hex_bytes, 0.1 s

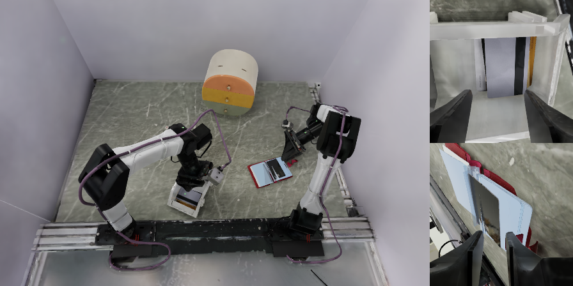R 330 901 475, -75 61 -26, 58 79 20, 23. L -46 848 330, 30 89 -33, -37 -21 -90, 47. Camera 938, 4 86 51, 100 -4 0

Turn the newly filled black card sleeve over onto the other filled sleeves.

800816811800800800BBE8008008008008008007A6
